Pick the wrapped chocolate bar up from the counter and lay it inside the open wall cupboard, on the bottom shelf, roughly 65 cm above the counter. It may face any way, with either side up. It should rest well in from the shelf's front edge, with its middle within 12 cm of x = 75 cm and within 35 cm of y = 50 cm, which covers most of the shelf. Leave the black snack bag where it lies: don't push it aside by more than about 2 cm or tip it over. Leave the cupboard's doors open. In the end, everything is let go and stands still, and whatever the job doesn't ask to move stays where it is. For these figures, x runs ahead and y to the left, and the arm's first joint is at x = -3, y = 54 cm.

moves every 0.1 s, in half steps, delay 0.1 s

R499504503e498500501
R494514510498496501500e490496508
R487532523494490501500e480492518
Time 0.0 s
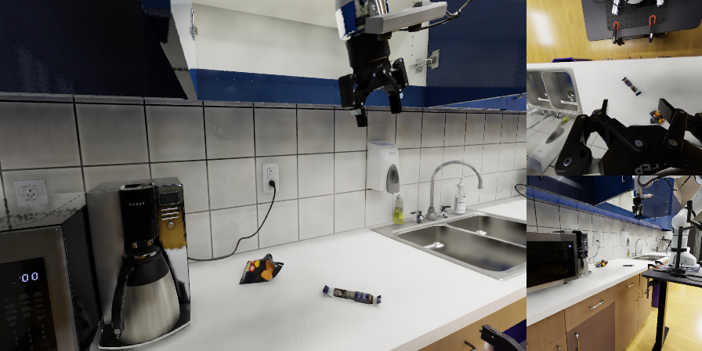C507 R563491383527596513411529466087e613431276

R480554538490482503500e469488531
R472578554487476505500e455484543
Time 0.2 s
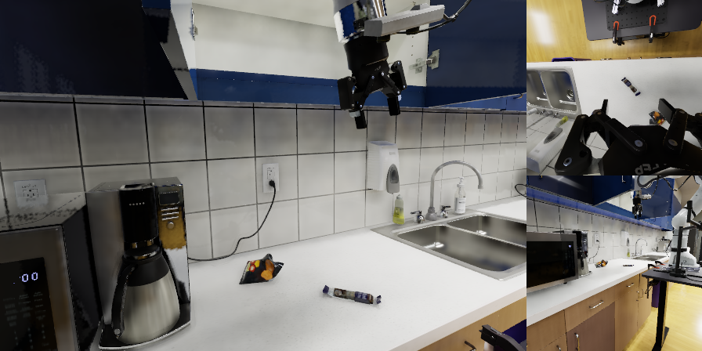C507 R562493384526596513412529464087e612431277

R472600565484470509500e447480557
R471620573481466511500e440480569
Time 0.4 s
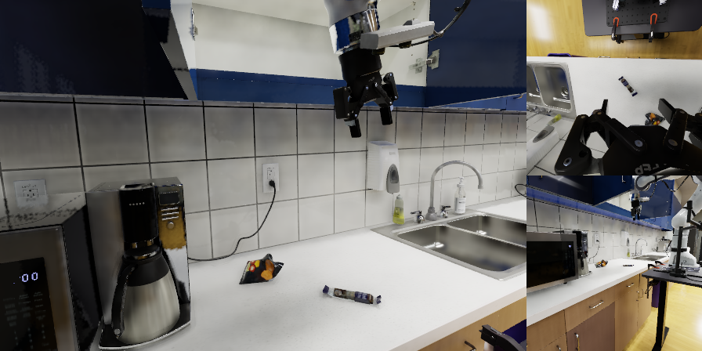C507 R560498388525596511414527457087e610429281

R474636578480462513500e440482583
R476648581480460518500e442484598
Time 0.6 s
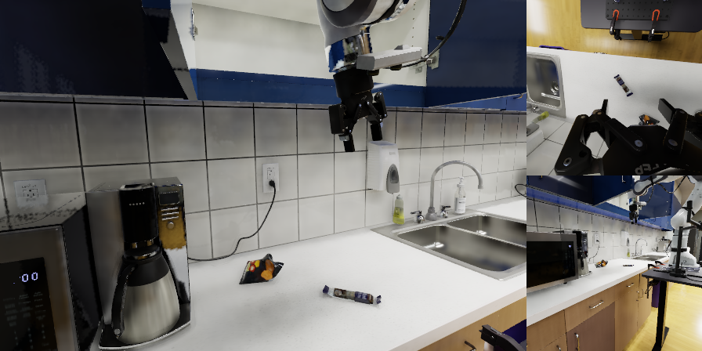C507 R558507393522597509417523449087e606428286

R481660581480458522500e448488610
R488666577480458527500e457492621
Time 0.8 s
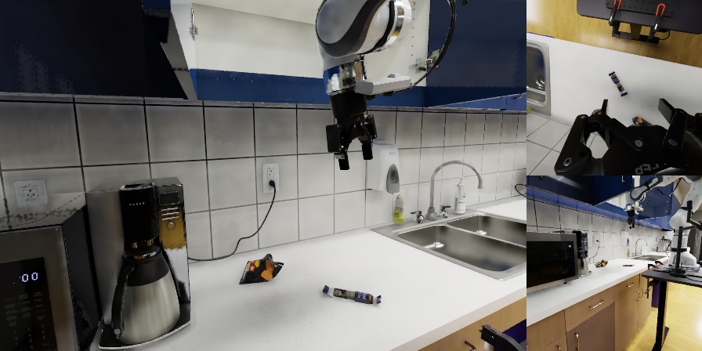C507 R556518399517598506422517440087e602427293

R495672574484458529500e469498631
R501672568488460532500e482506638
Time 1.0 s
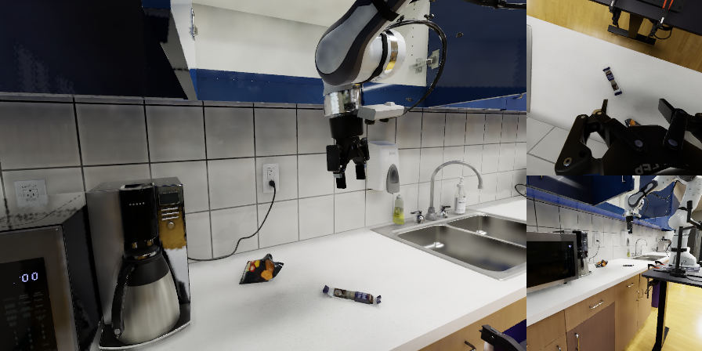C507 R555531405510599502428509431087e599426301

R507672562491462534500e497514641
R512666555497464536500e511522642
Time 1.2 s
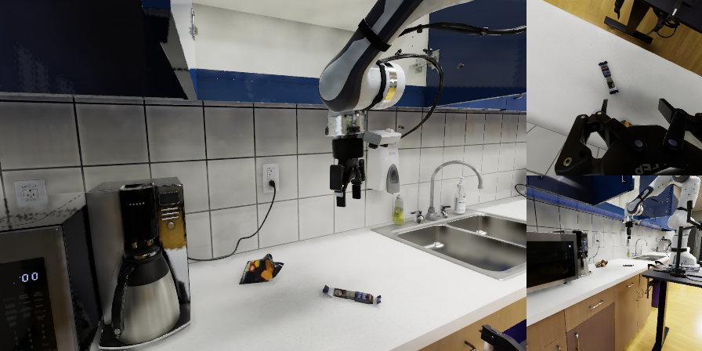C507 R556544410502600499435501424087e597426312

R517658548501468536500e525528637
R525648541506472536500e540536631
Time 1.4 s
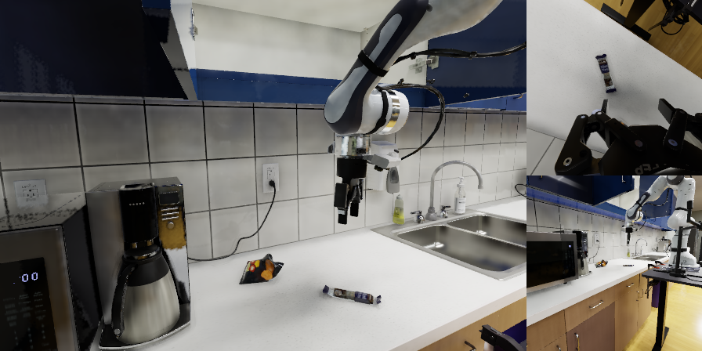C507 R557557414494600497442494418087e598428322

R528636535512476534500e556542624
R530624529516480534500e570546617
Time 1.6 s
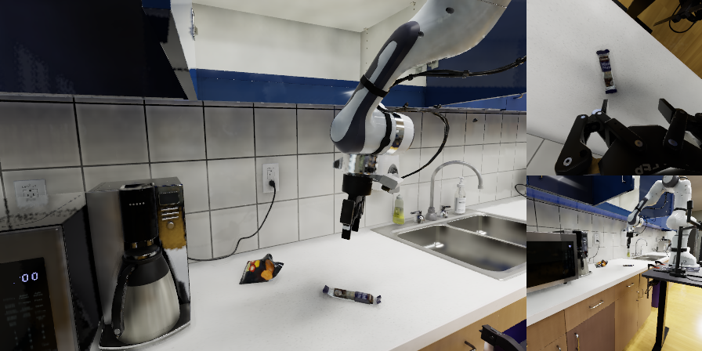C507 R559568417486599498449491415087e600430331

R531610524519484531500e578550605
R528596519519486526500e582552592
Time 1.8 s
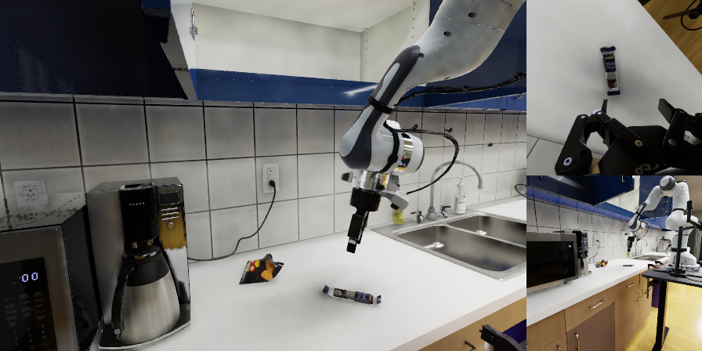C507 R562577419477597500454490412087e605433340

R528580514520490521500e581554577
R526566511521492518500e580552563
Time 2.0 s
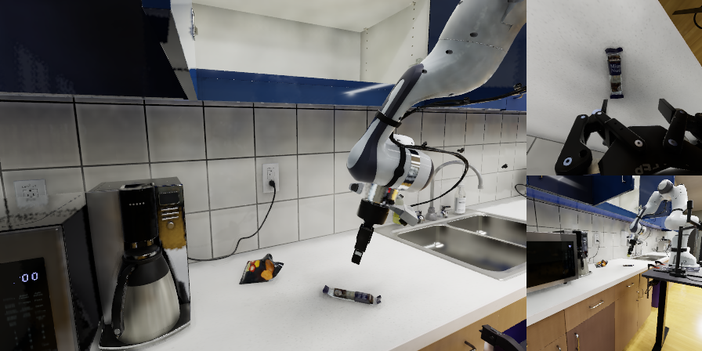C507 R565585420471596504457491410087e611437347

R526554506521494514500e575548550
R525542504519496510500e568544538
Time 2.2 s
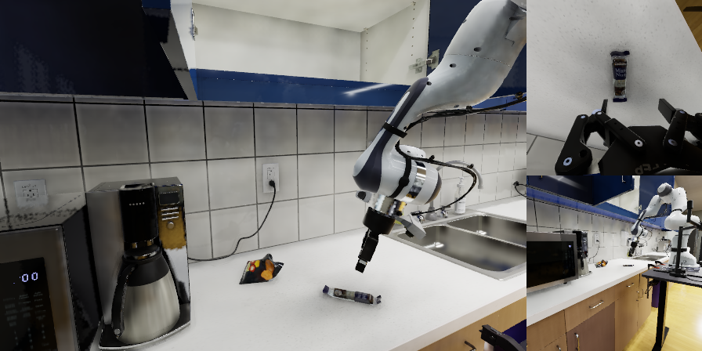C507 R567590421467594508459493409087e617441352

R522532502515496508500e558536527
R516522500513498507500e546528518
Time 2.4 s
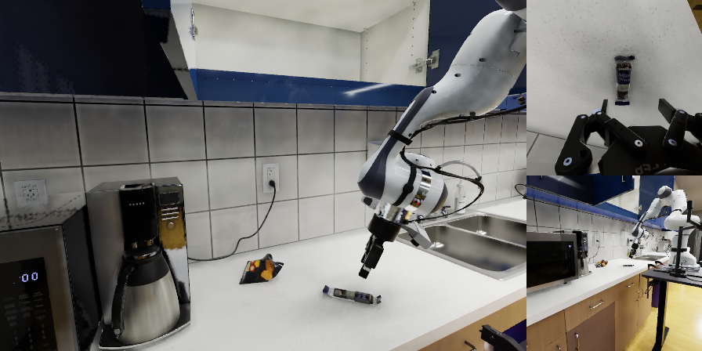C507 R569594421465593511460496408087e622444355

R512512500509498504500e531518511
R507504501507500501500e518510504
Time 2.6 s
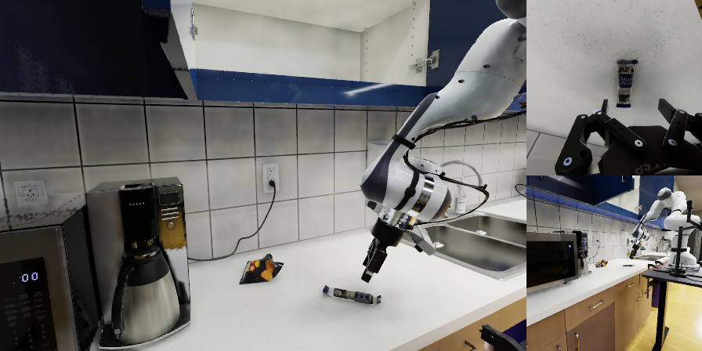C507 R570596421463592513461497408087e625447357

R504498500
R502496499
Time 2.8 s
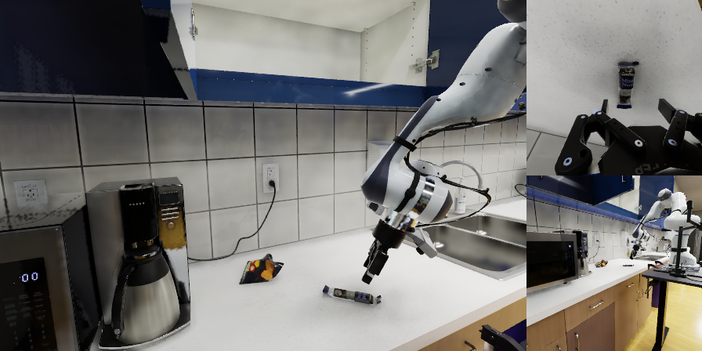C507 R571596422462592514461498408087e626448357

R504494498
R504494498
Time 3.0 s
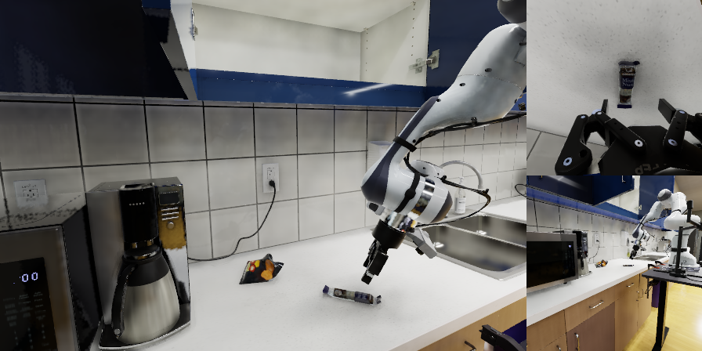C507 R571596422462591515461499408087e626448358

R505496497
R505496497
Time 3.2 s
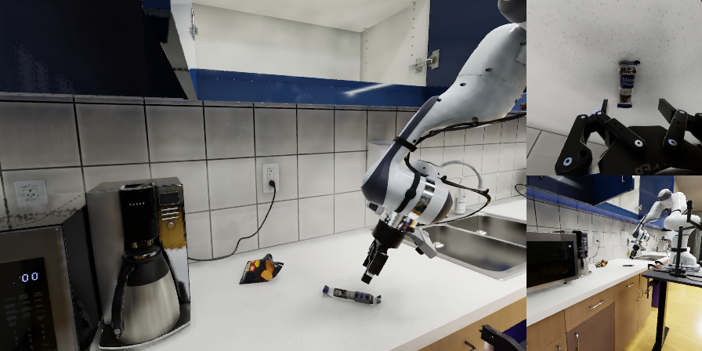C507 R571596422463591515461500408087e627448357

R504498498
hold
